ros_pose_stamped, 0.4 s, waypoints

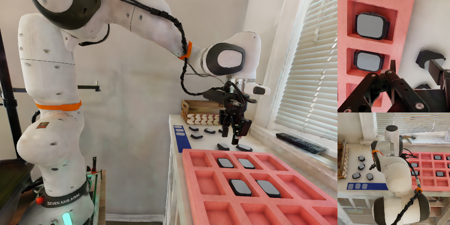R 550 -142 79, 3 0 -100, 18 98 1, 56. Camera 150 -474 286, 39 89 -26, 92 -38 7
pose: {position: {x: 0.5496, y: -0.1420, z: 0.0792}, orientation: {x: 0.092, y: 0.996, z: 0.002, w: 0.017}}
gripper: {position: 0.0555}

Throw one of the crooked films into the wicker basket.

pose: {position: {x: 0.5911, y: -0.0946, z: 0.0656}, orientation: {x: 0.071, y: 0.997, z: -0.002, w: -0.002}}
gripper: {position: 0.0556}
